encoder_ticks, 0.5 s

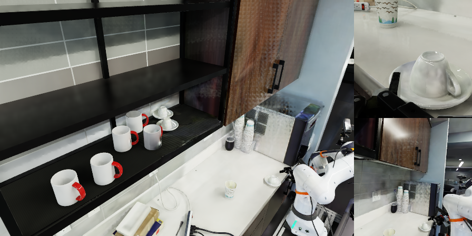R joints 52 -65 -139 -112 16 100 37, 227 -332 59, 68 73 -10, 73 -68 0, 87. Camera -101 1219 1307, 59 -65 -48, -73 -68 0
2640,1307,468,769,2234,3188,2472,87

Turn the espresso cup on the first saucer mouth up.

2667,1285,467,760,2217,3211,2469,86
